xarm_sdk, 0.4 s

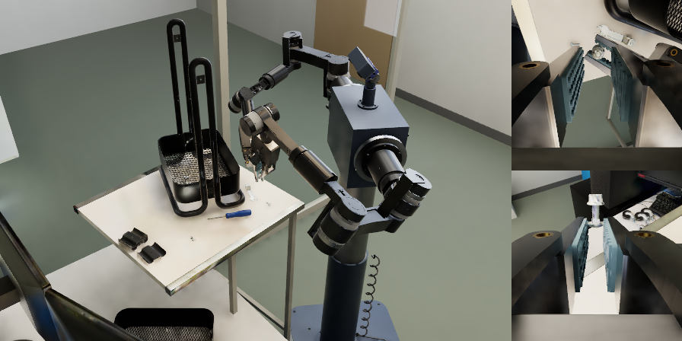R 364 11 159, -6 86 -50, 100 5 -3, 11. L 361 44 208, 3 -46 -89, 56 -73 39, 20. Camera 539 1559 1251, -9 -82 -56, -99 10 0
right.set_servo_cartesian([363.9, 10.7, 159.1, -177.0, -59.7, 90.3])
right.set_gripper_position(110)
left.set_servo_cartesian([361.3, 43.8, 208.1, 156.2, 13.7, 31.7])
left.set_gripper_position(204)

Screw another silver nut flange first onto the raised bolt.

right.set_servo_cartesian([360.4, 12.6, 160.0, -177.5, -59.6, 90.7])
right.set_gripper_position(0)
left.set_servo_cartesian([362.5, 46.7, 214.7, 174.1, 26.7, 81.0])
left.set_gripper_position(214)
